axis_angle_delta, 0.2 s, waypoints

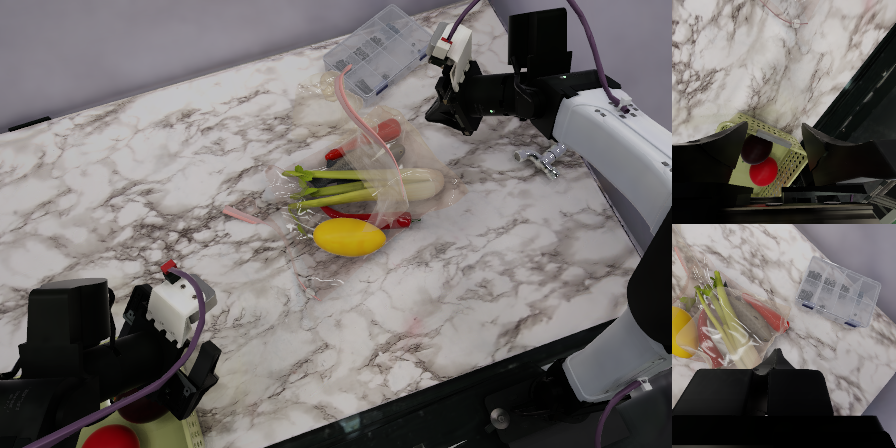R 472 -286 134, 59 56 -58, 70 -71 4, 0. L 233 179 131, 17 -49 -85, -83 -54 15, 88. Camera 143 -10 743, 31 -10 -95, -33 -94 -1

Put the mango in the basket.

right position: -0.8 0.8 -0.6; rotation: 0.49 0.85 0.17 3.0
left position: 3.0 -4.3 0.8; rotation: -0.44 -0.47 -0.77 12.3; gripper: 8.9
